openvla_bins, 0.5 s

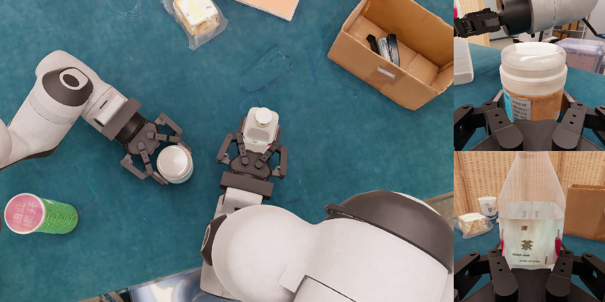R 66 -44 1003, 24 -90 36, 97 24 -5, 54. L -108 31 1061, 76 64 13, -62 77 -15, 67. Camera 1077, 0 -17 -98

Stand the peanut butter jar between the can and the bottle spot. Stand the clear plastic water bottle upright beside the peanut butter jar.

128 126 127 128 128 128 39 128 129 128 127 128 129 82
